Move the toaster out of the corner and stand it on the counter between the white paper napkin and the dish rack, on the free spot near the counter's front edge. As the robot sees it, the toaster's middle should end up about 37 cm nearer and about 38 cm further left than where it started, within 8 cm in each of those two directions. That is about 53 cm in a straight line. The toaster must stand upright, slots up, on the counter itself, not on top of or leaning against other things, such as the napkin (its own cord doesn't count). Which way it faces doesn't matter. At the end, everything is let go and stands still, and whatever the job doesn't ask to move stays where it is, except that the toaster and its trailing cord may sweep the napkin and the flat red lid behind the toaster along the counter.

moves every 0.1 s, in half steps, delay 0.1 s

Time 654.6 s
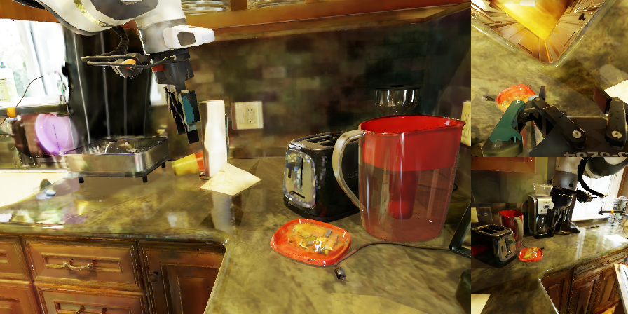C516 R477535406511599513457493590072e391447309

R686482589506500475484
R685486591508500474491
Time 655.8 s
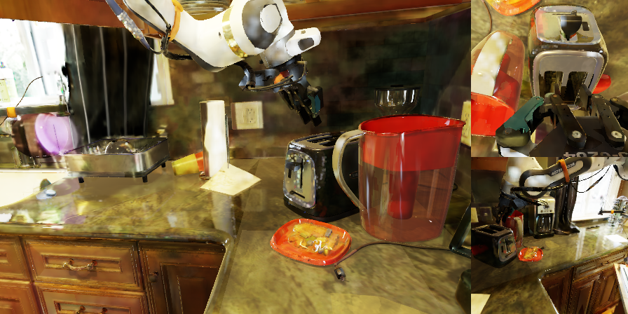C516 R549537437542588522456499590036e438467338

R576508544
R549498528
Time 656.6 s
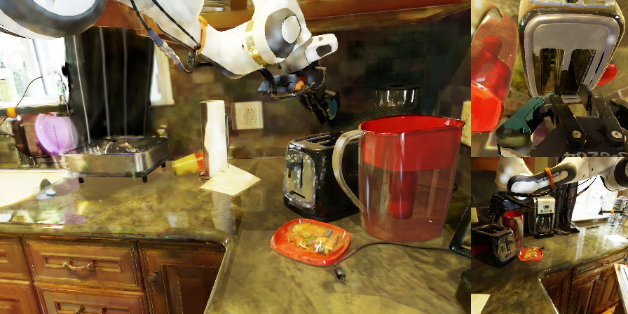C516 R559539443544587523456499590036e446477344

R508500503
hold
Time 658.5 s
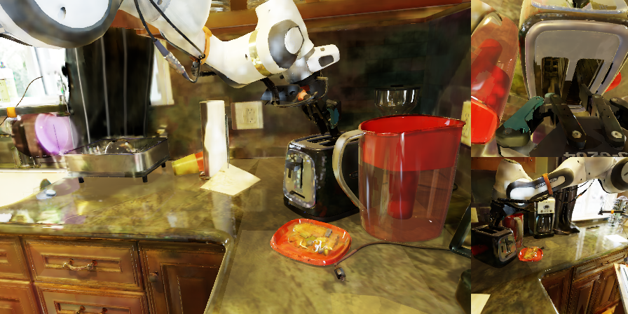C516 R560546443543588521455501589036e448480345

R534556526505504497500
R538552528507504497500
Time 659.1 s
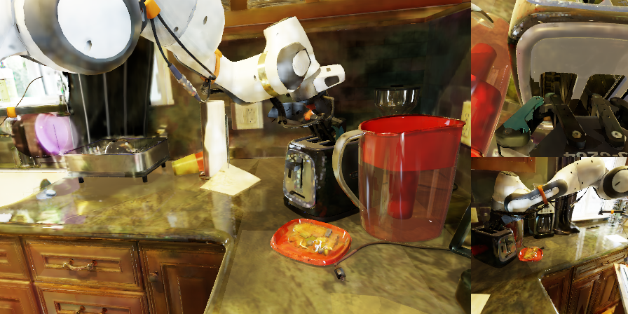C516 R564556444543588520455502589036e451486348

R513498514505502496500
R510498513505502497500
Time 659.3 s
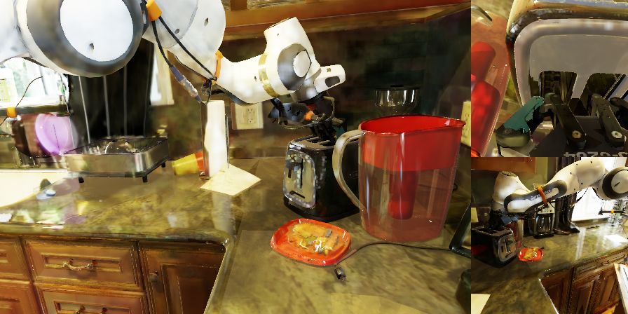C516 R564556445543588520455502589036e451487349

R510498511505502497464
R509498509505502497464
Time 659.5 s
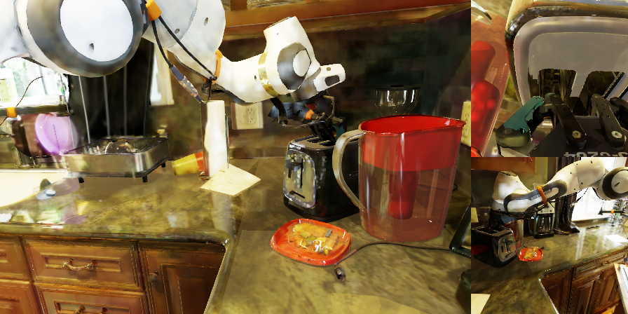C516 R565555445543588521455501589034e451487349

R509488518505502497468
R510476526505502497478
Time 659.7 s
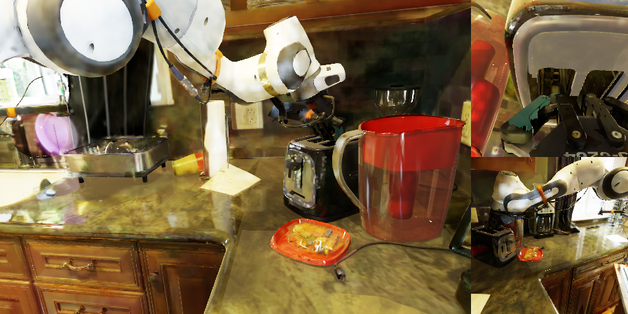C516 R564555445544588521455501589022e451487349

R507456534504504498480
R504436547505504497480
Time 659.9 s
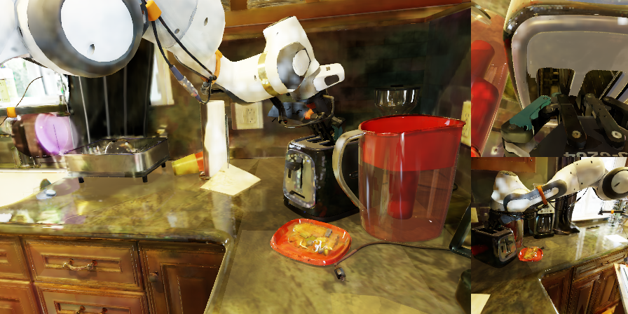C516 R564555445543588520455502589020e451487349

R495418555507502497480
R491398564508502494490
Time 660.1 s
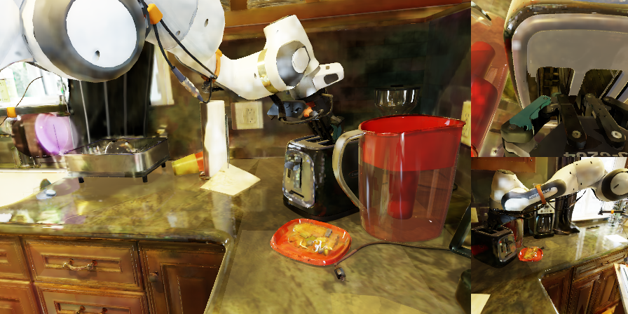C516 R563555446542589518455503589020e451488350

R498400556512502492490
R509404542514504491490
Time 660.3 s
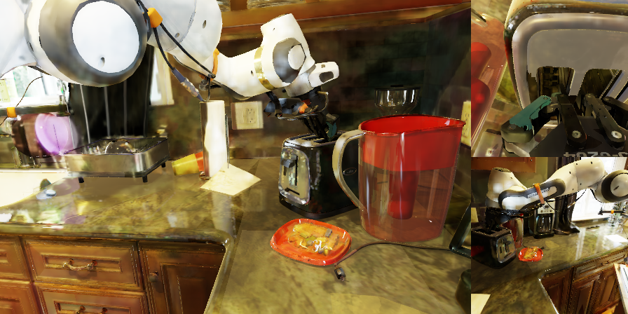C516 R561554449541590517455504589020e451489352

R522414527514504491490
R527424516514504491490
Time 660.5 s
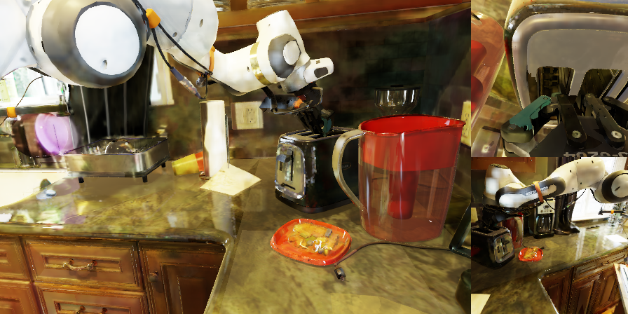C516 R559551452541589518454503589020e450490353

R528430513514504491490
R525430515514504491490
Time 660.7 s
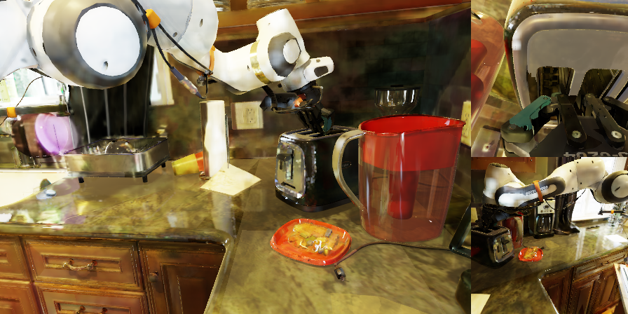C516 R560551452541589517455504589020e450490353

R521434517512504492490
R516448515510502493490
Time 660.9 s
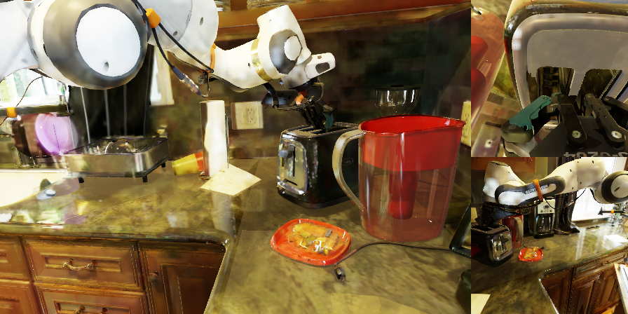C516 R561548452543588519455503590020e450490353

R507470510507500497490
R499494507
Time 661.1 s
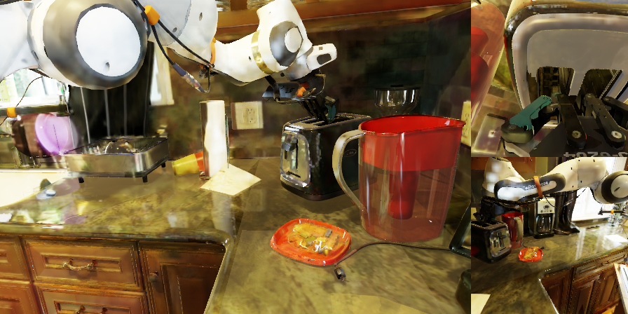C516 R563542453545587521456501590020e450490353

R495508504
R495510503
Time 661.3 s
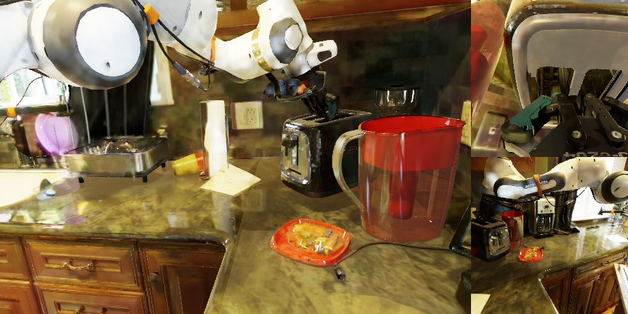C516 R563541454545587522456500590020e450490353

R495508503
R496506502
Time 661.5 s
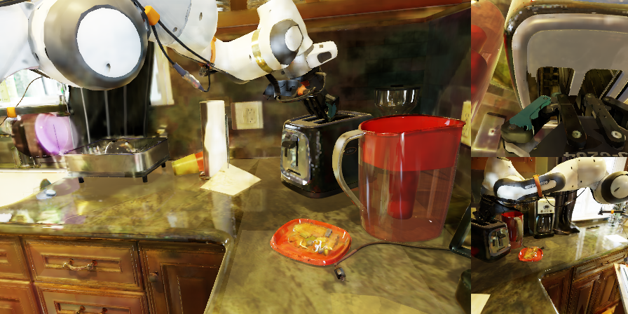C516 R563542454545587522456500590020e450491353

R496502500
hold
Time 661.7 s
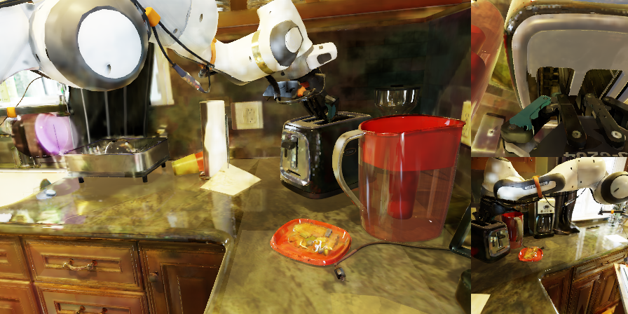C516 R563543454545587522456500590020e450491353

R496498497
R496498497
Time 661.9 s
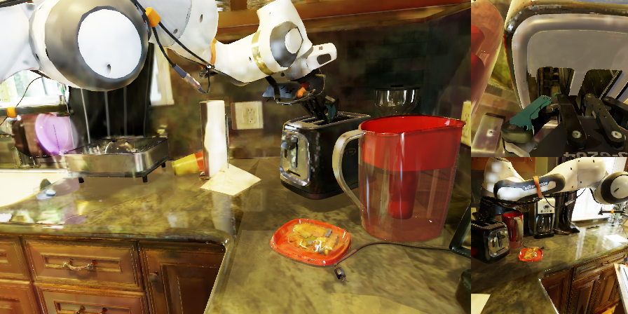C516 R563543454545587522456500590020e450491353

R496496497
R498496496
R498496496
R498496496
R498496496
R484496508
R469498519
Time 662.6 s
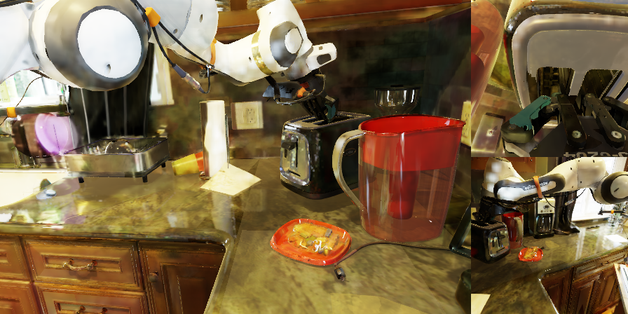C516 R563543454545586522456500590020e450490353

R440500537
R418500550
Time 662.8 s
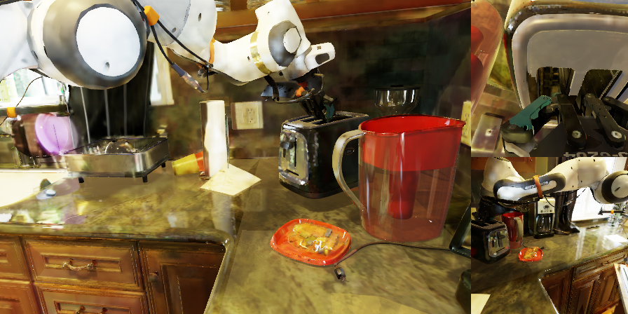C516 R561543456545587523455500589020e449490354

R384500555498494501490
R365500551497488499490
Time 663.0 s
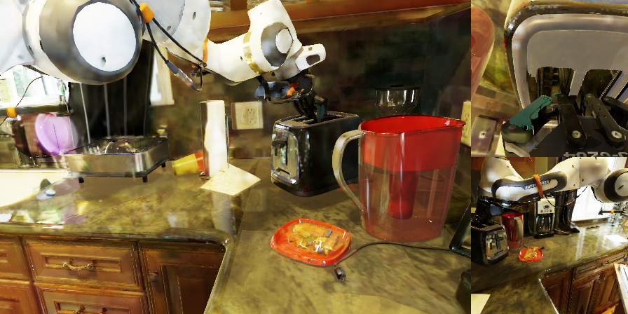C516 R555543460543587524454499589020e447488354

R352498533496482497490
R346498516496480495490
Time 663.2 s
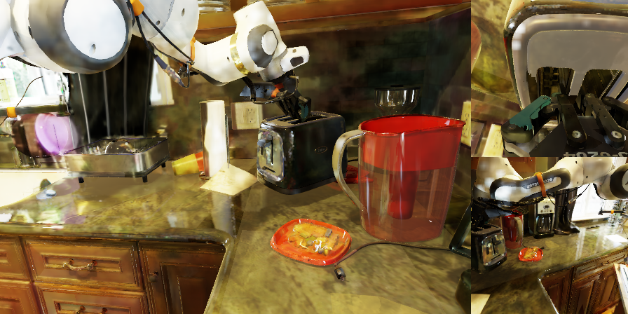C516 R545543466542587526451498587020e444484355

R343498500496476495490
R339498488496474495490
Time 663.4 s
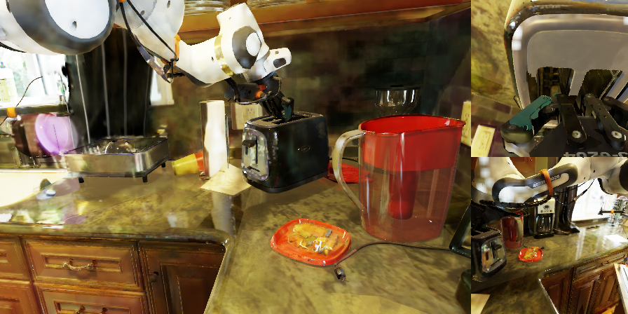C516 R531543471540587530444497583020e438477353

R338498482496470495490
R337498478496468495490
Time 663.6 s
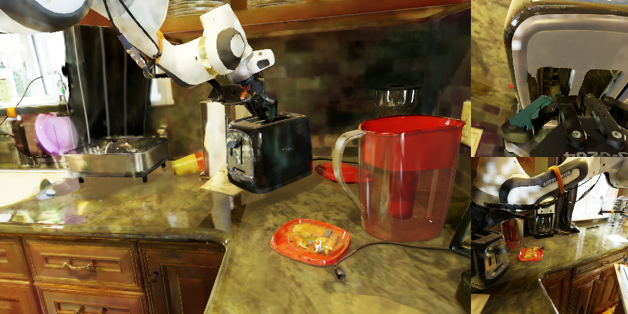C516 R519543472537587533438497579020e433471349

R337498478496464495490
R336496481496462495490
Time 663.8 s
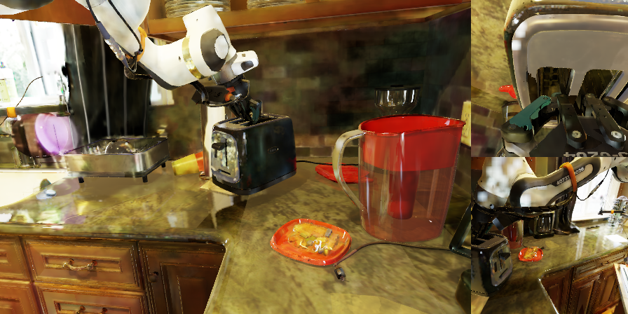C516 R510543472535587535434497575020e430467347

R337494482496462495490
R337492484498462496490
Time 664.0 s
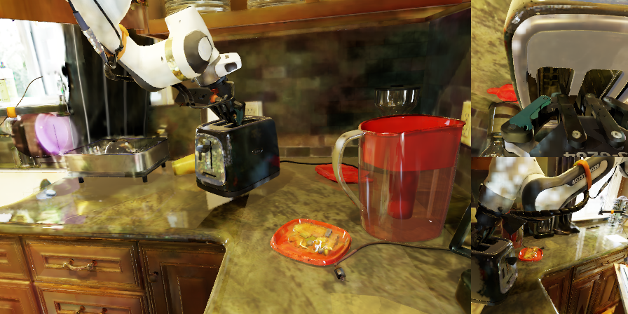C516 R497544471533587537427498568020e426463343

R338490486498462496490
R341486487501462497490
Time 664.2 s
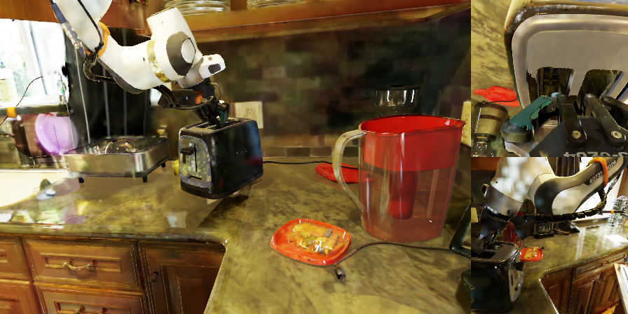C516 R485544471529587539421499561020e421459340

R342486489501464497490
R342484493501466497490
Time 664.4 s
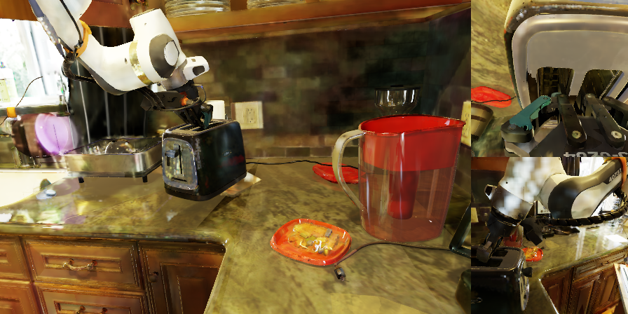C516 R472544471525587542415499553020e417457338

R352482497501472497490
R361482502503476496490
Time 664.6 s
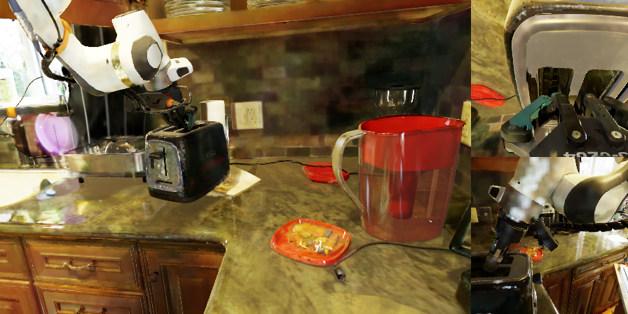C516 R460545470522588543411499546020e413454335

R382484507503480496490
R399486510504484498490
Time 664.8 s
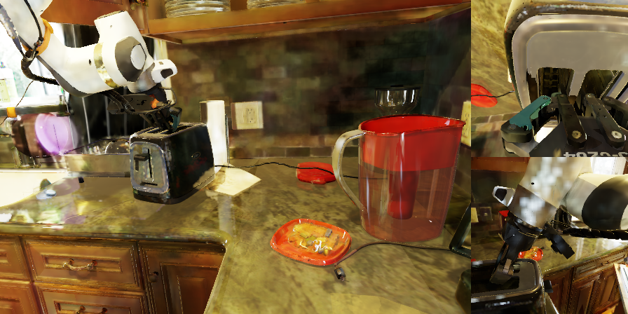C516 R446545470519588544408500539020e409453333

R424492512504490498490
R442494514504494500490
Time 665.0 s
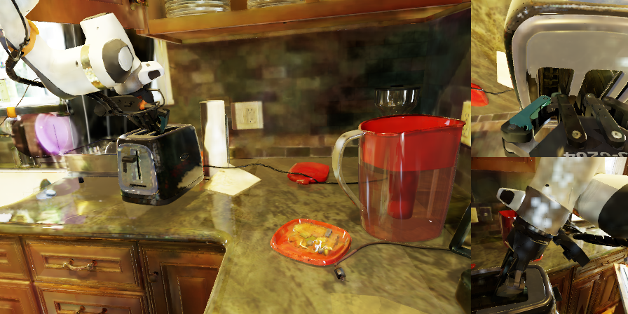C516 R441546470518588544407500536020e408452333

R462498514
R476502516
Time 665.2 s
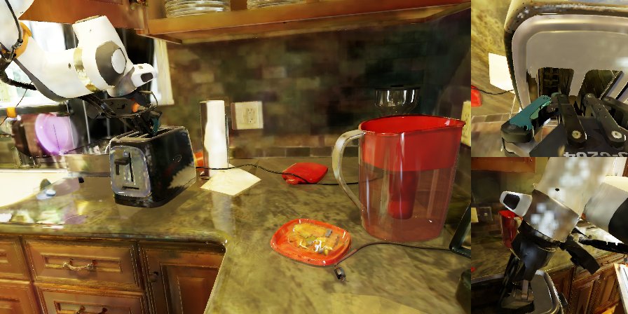C516 R436547470516588545406500534020e407452332

R488506517505502497490
R497512517505502497490
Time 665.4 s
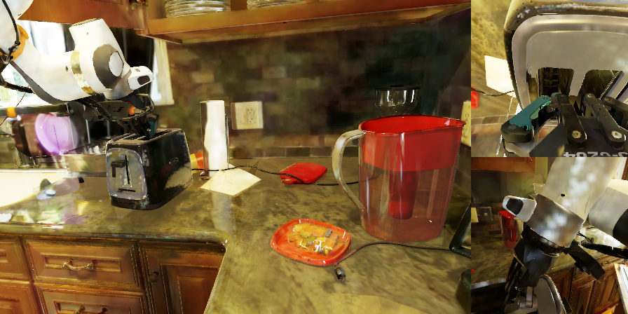C516 R434549470516588545406500534020e407452333

R500516520505502497490
R502520523
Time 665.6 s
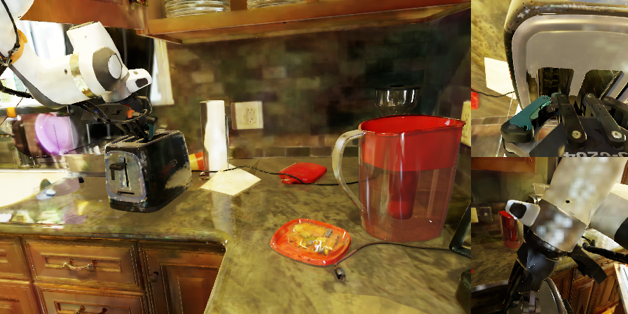C516 R433550469516588545406500534020e407452333

R505518524
R506516526
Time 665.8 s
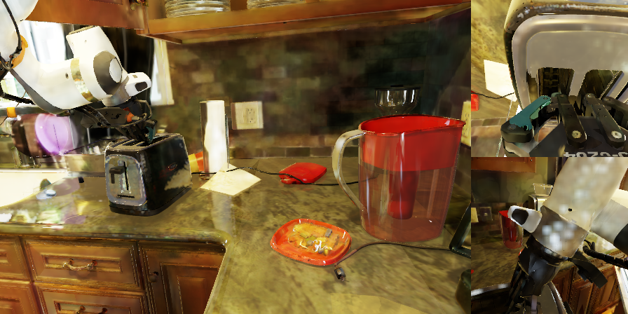C516 R433553469517588545406501534020e407453333

R502512519
R497510512
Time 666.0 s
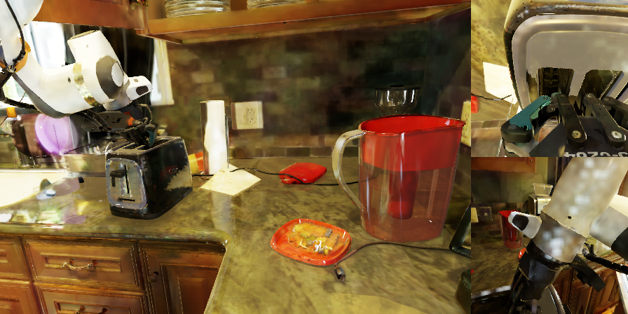C516 R433555469517588545406500534020e408453334

R498506510
R500506509
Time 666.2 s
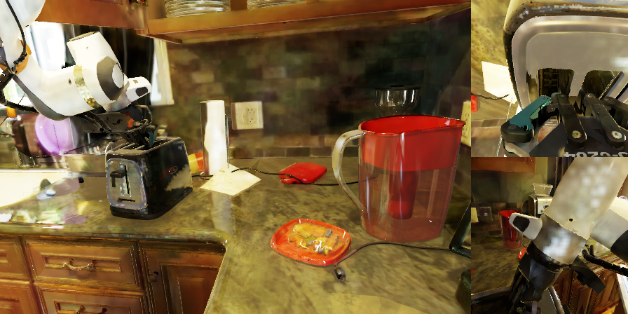C516 R433555469517587546406500534020e408453334

R502506508
R502506508
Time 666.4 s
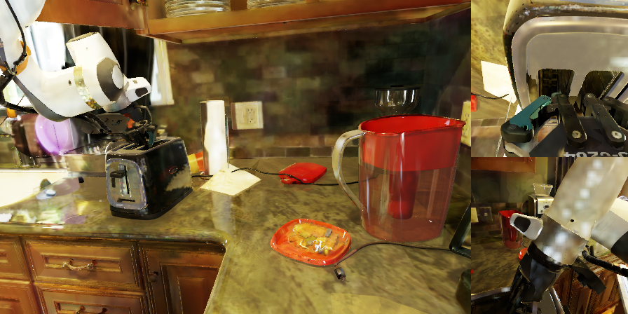C516 R433555469517587546406500534020e408453334

R502506508
R502506508
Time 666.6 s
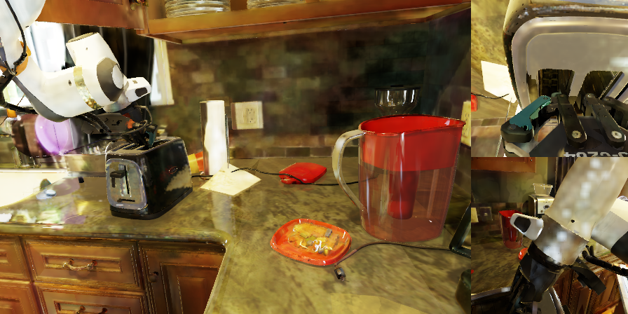C516 R433555469517587547406500534020e408453334

R502506508
R502506508
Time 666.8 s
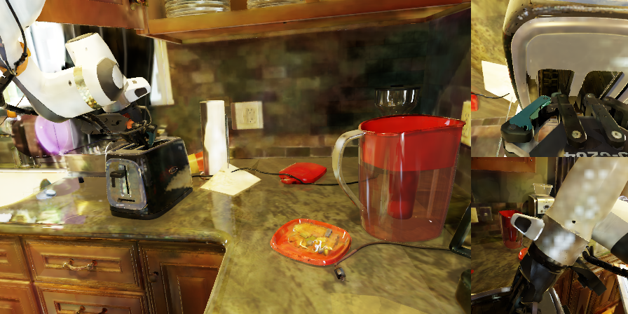C516 R433555469518587547406500535020e408453334

R502506508
R502506508
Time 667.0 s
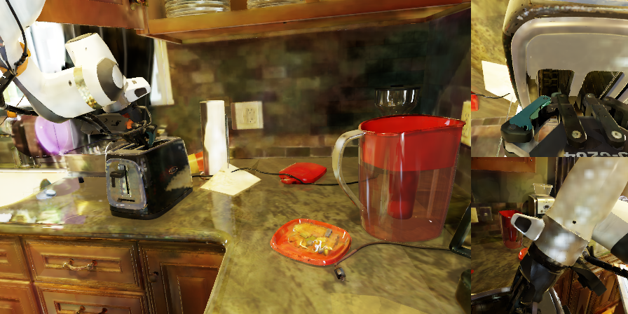C516 R433555469518587547406500535020e408453334

R502506508
R502506508
R502506508
R502506508500500500516
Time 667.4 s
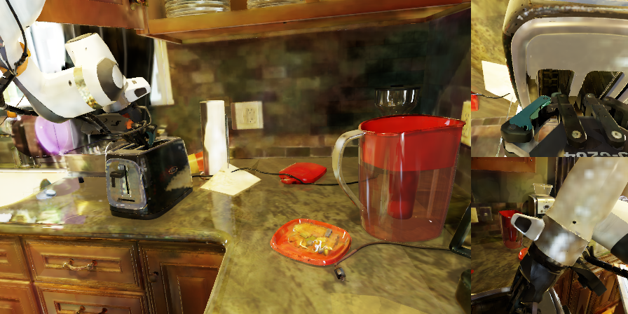C516 R433555469518587547406500535020e408453334

R502506508500500500516
R501506506501500502516
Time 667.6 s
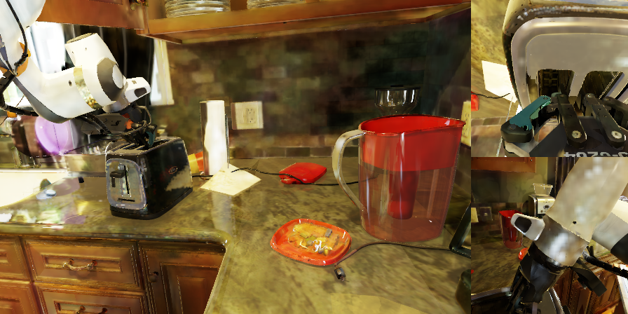C516 R433553471518585549406500535028e408453335

R497518495495500503508
R492528484492500502500
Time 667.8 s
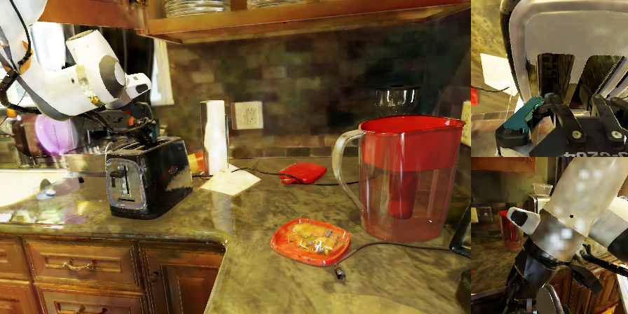C516 R434552472518585549406500535037e409453335

R491526482492500502500
R494518483494500501500
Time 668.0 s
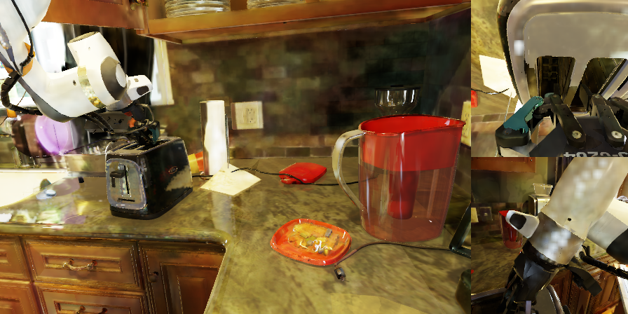C516 R433554472518585549406499535036e409454336

R497510484
R498502486
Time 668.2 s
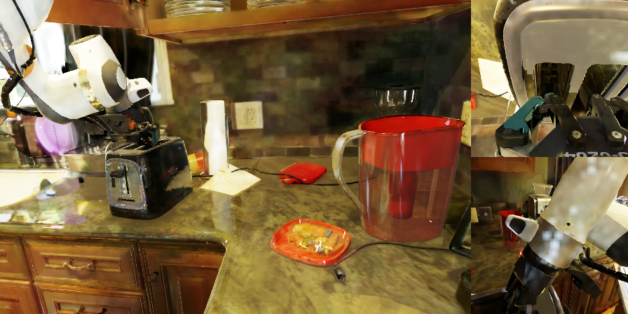C516 R433556472517586548406499535036e410454336

R497500488
R497498488
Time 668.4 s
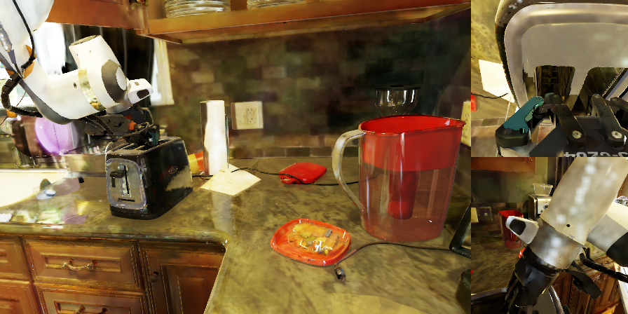C516 R433556471517587547406500535036e410454336

R495478480
R492460473
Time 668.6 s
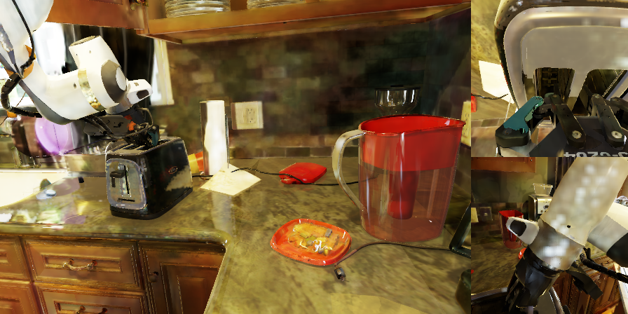C516 R433556471517587547406500535036e409454336

R487428458
R481404442
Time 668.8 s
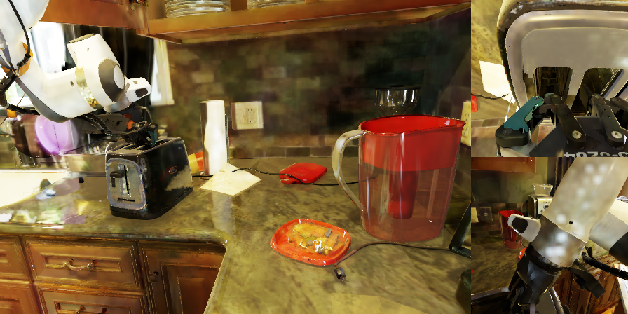C516 R432554470517587547407499536036e408453334

R480386430499498498519
R480378421500498496519
